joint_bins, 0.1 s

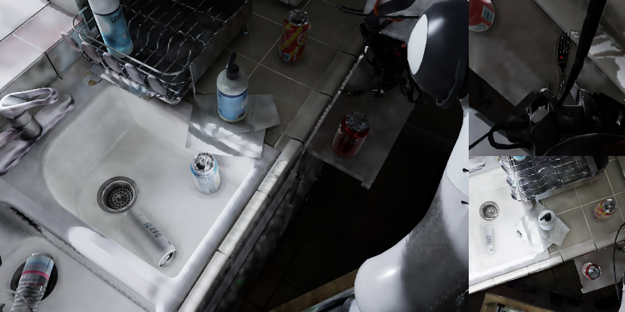R joints -21 26 -13 -113 17 132 57, 504 -308 -79, 1 15 -99, 97 -22 -3, 42. Camera 17 319 754, 46 -19 -87, -39 -92 0

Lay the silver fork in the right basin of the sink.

128 128 128 127 128 129 127 124
